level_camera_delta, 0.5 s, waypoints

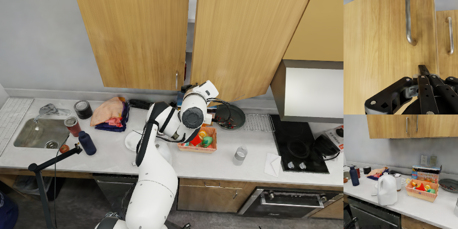R 113 689 729, 13 44 89, -99 -1 16, 0. Camera 1374, 0 77 63, 100 0 0

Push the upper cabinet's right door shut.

R482491616502491498540
